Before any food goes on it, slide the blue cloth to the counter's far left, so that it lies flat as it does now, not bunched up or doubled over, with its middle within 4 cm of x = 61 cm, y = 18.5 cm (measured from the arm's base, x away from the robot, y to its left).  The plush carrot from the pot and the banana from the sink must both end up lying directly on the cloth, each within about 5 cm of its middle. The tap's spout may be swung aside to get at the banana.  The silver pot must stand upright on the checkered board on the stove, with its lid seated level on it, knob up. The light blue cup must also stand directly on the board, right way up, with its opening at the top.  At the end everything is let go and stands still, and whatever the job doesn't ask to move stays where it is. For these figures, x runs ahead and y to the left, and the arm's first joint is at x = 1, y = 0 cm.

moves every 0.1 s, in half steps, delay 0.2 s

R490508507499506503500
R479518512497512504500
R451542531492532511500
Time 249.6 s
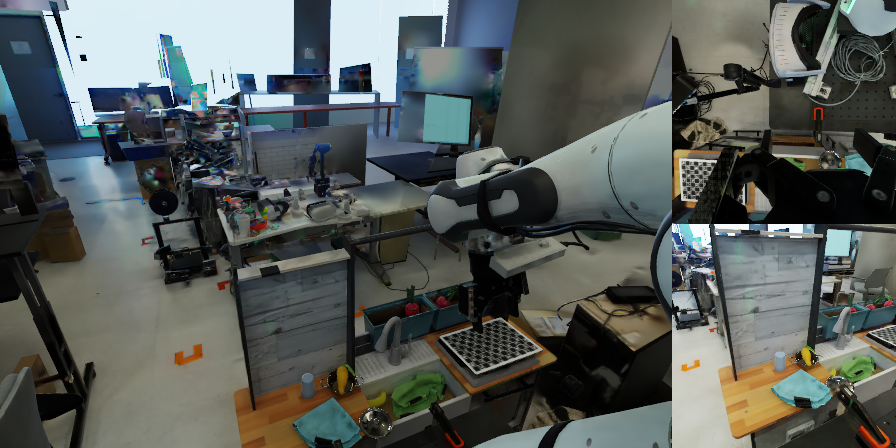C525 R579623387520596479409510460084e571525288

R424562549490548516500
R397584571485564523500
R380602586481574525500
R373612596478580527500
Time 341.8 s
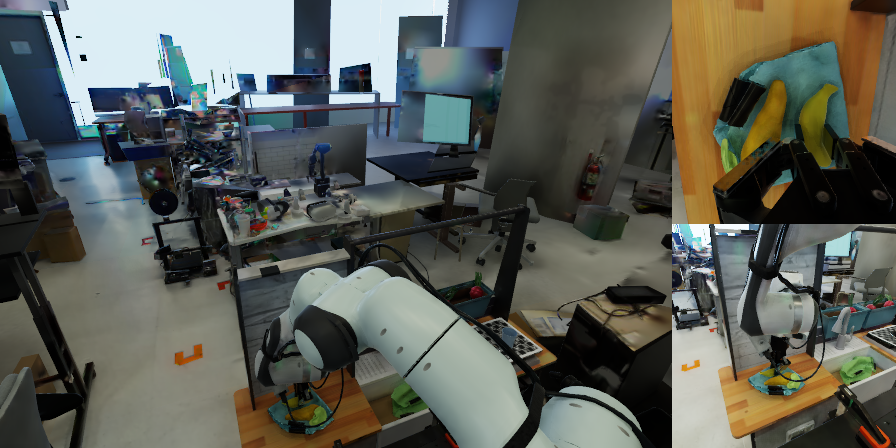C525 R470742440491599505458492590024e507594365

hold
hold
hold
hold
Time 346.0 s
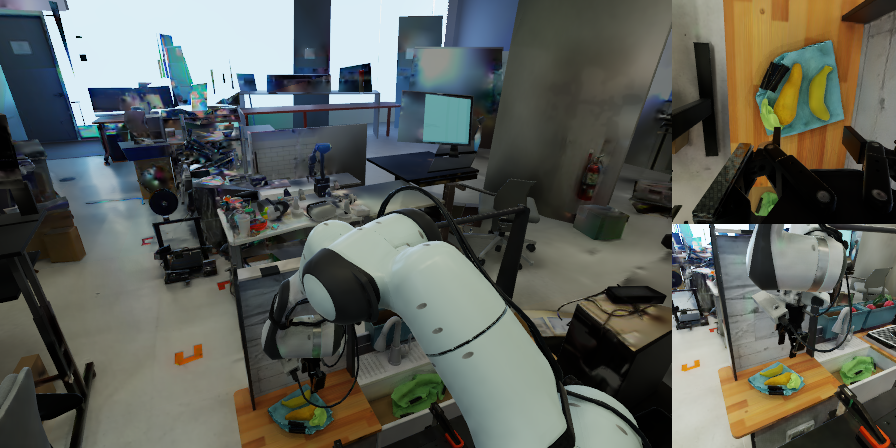C525 R479715433490599504457492590066e513566358

done
